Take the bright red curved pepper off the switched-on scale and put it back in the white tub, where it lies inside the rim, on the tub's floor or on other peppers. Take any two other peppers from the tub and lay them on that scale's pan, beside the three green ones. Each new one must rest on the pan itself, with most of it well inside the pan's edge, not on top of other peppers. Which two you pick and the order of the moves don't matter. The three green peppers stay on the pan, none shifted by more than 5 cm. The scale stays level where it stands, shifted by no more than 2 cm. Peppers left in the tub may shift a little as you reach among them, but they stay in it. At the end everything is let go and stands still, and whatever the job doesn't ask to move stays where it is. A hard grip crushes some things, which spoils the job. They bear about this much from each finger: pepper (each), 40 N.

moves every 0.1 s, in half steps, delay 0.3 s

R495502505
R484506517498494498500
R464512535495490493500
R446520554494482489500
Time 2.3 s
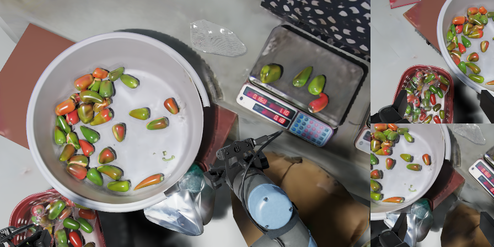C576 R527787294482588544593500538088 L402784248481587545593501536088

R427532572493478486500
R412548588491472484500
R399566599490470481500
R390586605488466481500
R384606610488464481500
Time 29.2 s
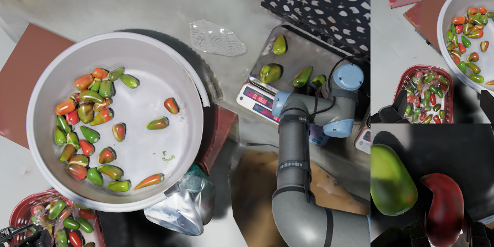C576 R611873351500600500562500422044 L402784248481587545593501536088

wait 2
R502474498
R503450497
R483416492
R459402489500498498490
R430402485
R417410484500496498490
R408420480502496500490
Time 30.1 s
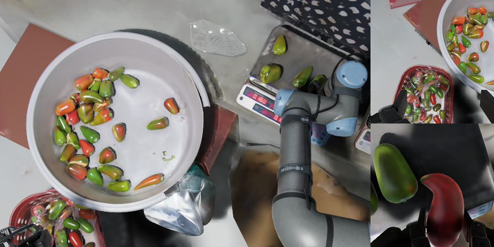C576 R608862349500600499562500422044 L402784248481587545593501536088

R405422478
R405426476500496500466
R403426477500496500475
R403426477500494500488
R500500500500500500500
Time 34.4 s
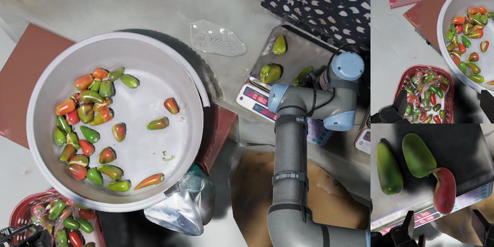C576 R604853352500600501561500420072 L402784248481587545593501536088

R507510504
R507508504
R506506501
R506506501
R504506501
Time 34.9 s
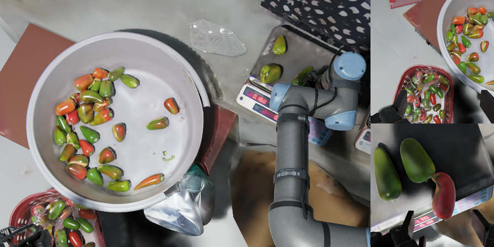C576 R606855353500600501560500420072 L402784248481587545593501536088

R503508503
R503506503
R505508503
R506506501
R506506501
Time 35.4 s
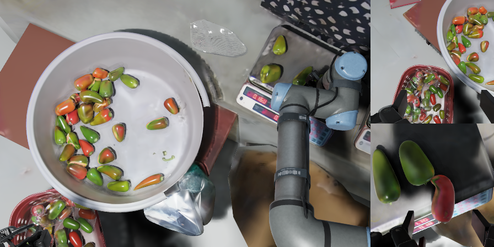C576 R607855353500600501560500420072 L402784248481587545593501536088

R504506501
R503506503500502500500
R503506503
R504506501
R504506501
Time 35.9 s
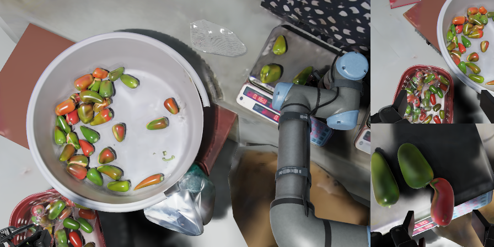C576 R608856354500600501560501420072 L402784248481587545593501536088

R502504500
R502504500
hold
hold
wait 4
R495534497500504500500
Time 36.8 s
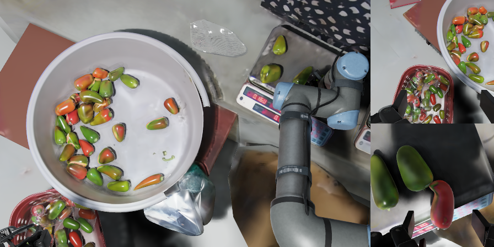C576 R608857354500600501559501419072 L402784248481587545593501536088

R488596487498514500500
R484622480498518502500
R489580483498512502500
R495524495
hold
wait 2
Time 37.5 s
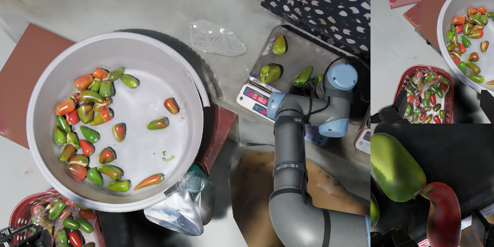C576 R607873352500600500552500415072 L402784248481587545593501536088

R498500500500500500460
R498500500500500500460
R498500500500500500460
R500500498500500500460
R500500498500500500460
R500500498500500500460
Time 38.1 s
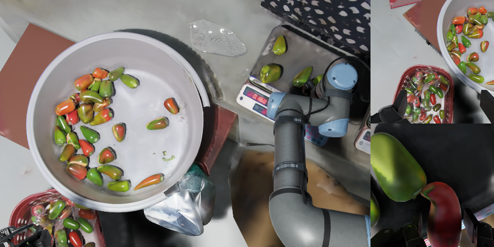C576 R606873352500600500552500415042 L402784248481587545593501536088

R500500500500500500460
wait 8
R500476500
R500450498
R484416497500496498490
R470400496500492498490
